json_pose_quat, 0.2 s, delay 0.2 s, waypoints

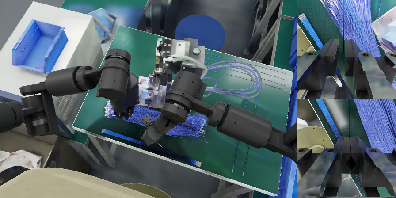R 322 35 74, 10 18 -98, 89 -46 1, 1. L 370 136 85, 1 1 -100, 90 -43 0, 9. Camera 69 -40 938, 40 13 -91, 32 -95 0
{"right": {"position": [0.322, 0.035, 0.074], "rotation": [0.050, -0.849, -0.518, -0.089], "gripper": 0.001}, "left": {"position": [0.370, 0.136, 0.085], "rotation": [0.002, -0.846, -0.534, -0.005], "gripper": 0.009}}

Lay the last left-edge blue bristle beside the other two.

{"right": {"position": [0.322, 0.036, 0.074], "rotation": [0.048, -0.847, -0.522, -0.088], "gripper": 0.000}, "left": {"position": [0.370, 0.136, 0.090], "rotation": [0.001, -0.846, -0.534, -0.005], "gripper": 0.034}}
